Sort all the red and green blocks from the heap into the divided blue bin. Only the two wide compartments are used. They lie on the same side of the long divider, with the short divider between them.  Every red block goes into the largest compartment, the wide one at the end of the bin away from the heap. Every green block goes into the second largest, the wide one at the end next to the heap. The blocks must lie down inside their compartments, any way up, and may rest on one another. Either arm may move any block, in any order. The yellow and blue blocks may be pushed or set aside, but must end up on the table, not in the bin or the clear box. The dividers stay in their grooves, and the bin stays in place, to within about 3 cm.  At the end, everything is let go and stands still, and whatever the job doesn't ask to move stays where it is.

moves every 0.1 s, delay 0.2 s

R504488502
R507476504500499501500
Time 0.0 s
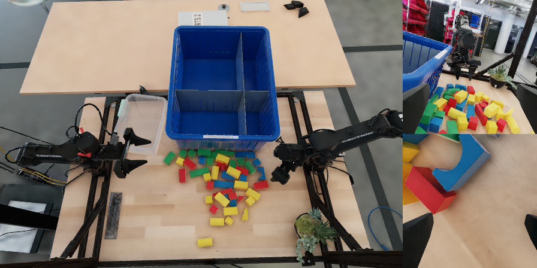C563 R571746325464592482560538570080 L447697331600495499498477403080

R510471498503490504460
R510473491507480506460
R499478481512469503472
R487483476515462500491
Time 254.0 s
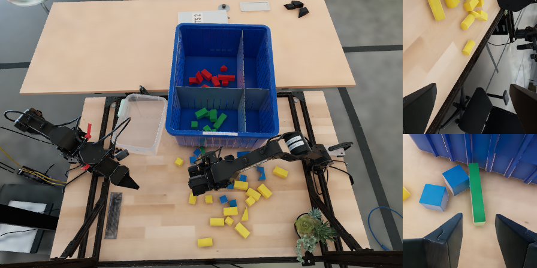C563 R500740338482575563596500527027 L439701301570558458546419465067

hold
hold
hold
R500504501497496499500
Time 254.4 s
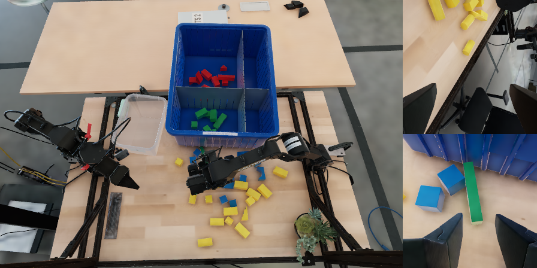C563 R501740338485577563597499524027 L439701301570558458546419465067

R500510502493493497500
R500513502489490496500
R500513501488490497500
R499517505492493498500
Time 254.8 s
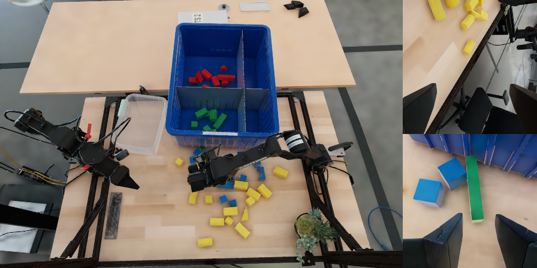C563 R501742338484581556595499530027 L439701301570558458546419465067

R497520509497497499500
R497520510
R497518510
R498510506500499500474
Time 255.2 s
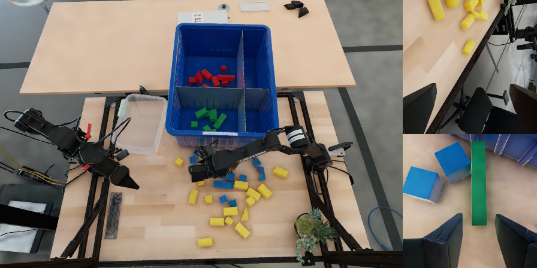C563 R500749341482586547593499537027 L439701301570558458546419465067

R499503502500500500474
R500500500500500499486
R500500500500500500488
R501501500500500500488
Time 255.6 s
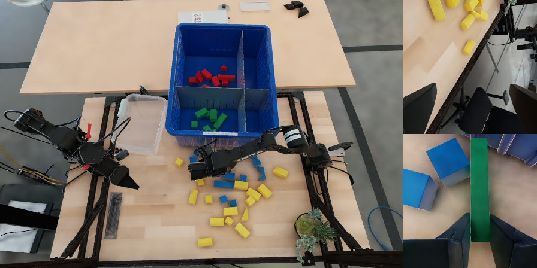C563 R499753343482586547593499538013 L439701301570558458546419465067

R500500500500500500488
hold
hold
hold
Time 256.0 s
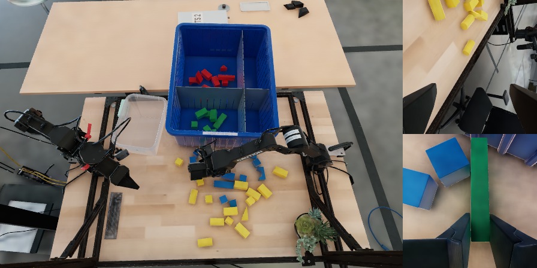C563 R499753343482586547593499538013 L439701301570558458546419465067

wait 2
R502487498
R502474496
R500454489505494499490
R499443483509488497490
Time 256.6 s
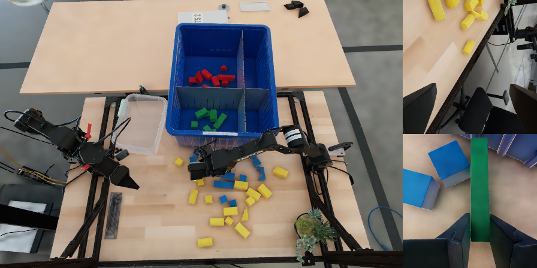C563 R499750342482586547593499538013 L439701301570558458546419465067

R494433479513480496490
R491431478515475495490
R489430485512478499490
R489430492508483504490
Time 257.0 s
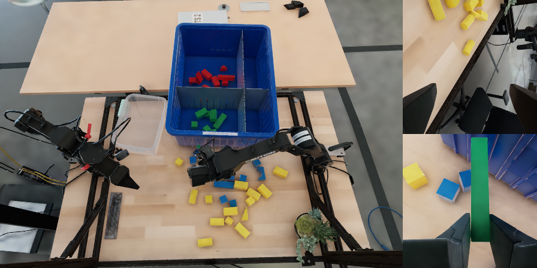C563 R498727335475581554583489554013 L439701301570558458546419465067

R490440509496497511490
R492449521487507516490
R494465537475517519490
R494475545469522519490
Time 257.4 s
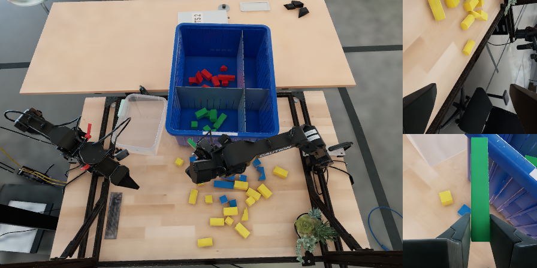C563 R493701335460576552574493567013 L439701301570558458546419465067

R494490553465520517490
R495499558466517516490
R495519553472509512490
R494532546479504509490
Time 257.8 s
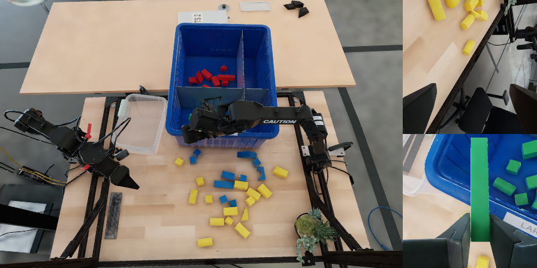C563 R491694354453583530586535536014 L439701301570558458546419465067

R492549536486499507490
R491559530490497506490
R490566522494497505490
R488565517497497504490
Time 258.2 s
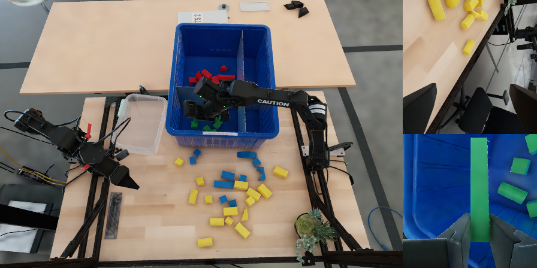C563 R488709371445583509583553518014 L439701301570558458546419465067

R487556510499498503490
R488546506
R490531502
R493522501
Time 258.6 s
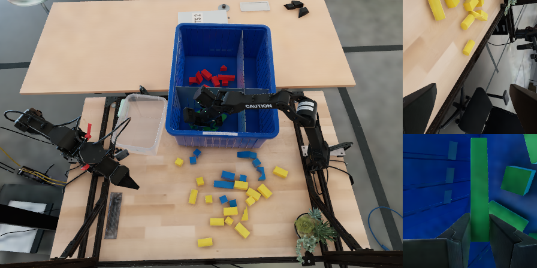C563 R484732377441581503580557518014 L439701301570558458546419465067

R496510500500500501514
R498503501500500501514
R500500500499500500512
hold
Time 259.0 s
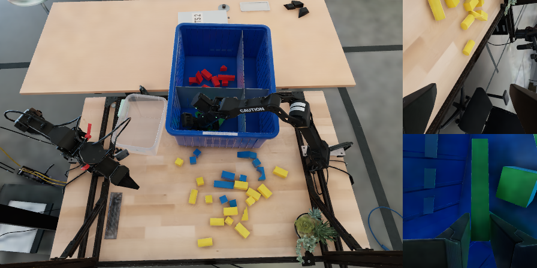C563 R481742377440580503579558518020 L439701301570558458546419465067

hold
hold
hold
hold
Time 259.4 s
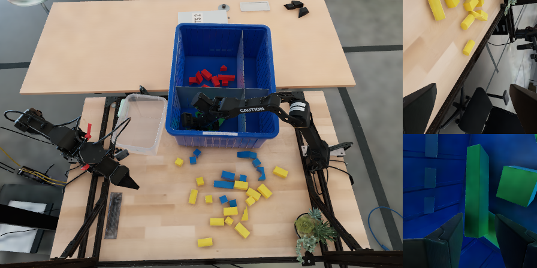C563 R481742377440580503579558518026 L439701301570558458546419465067

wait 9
R507490499
R516479499
R525462495500500498500
R530452492500500496500
R531444485501499493500
R530440481501499491500
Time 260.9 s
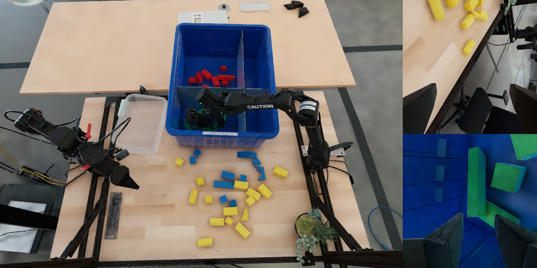C563 R488731376442581502581557517026 L439701301570558458546419465067

R534442475502498491500
R538446473502497493500
R542455468503495495500
R545461464504494497500
